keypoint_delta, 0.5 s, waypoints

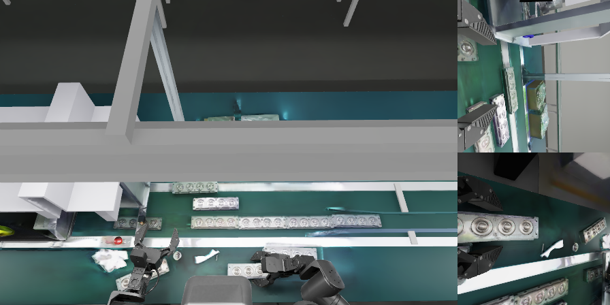R 88 1240 153, -59 81 -2, -4 0 100, 70. L -272 1160 317, 16 28 95, 99 0 -16, 108. Camera 1281, -1 88 48, 100 1 0

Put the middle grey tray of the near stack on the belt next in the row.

R499500499499500556502500441
